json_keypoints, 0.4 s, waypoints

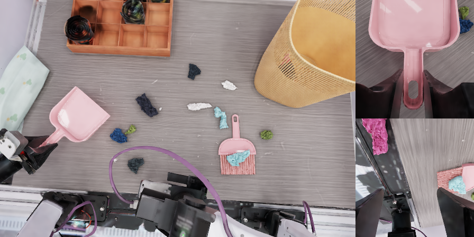R 65 -54 112, 6 3 -100, 99 -13 6, 74. L 187 361 112, 72 -52 -46, -59 -81 0, 25. Camera 161 -1 751, 18 1 -98, 7 -100 0
{"right": {"points": [57.4, -58.1, 231.7, 18.5, -48.2, 109.3, 111.3, -60.0, 114.7]}, "left": {"points": [101.1, 423.3, 167.7, 173.8, 342.5, 112.2, 200.3, 379.0, 112.1]}}

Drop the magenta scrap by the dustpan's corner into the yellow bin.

{"right": {"points": [25.9, -13.3, 183.9, -20.8, -15.1, 64.1, 71.4, -14.0, 63.7]}, "left": {"points": [101.0, 423.2, 167.7, 181.2, 352.6, 112.2, 193.0, 368.8, 112.2]}}
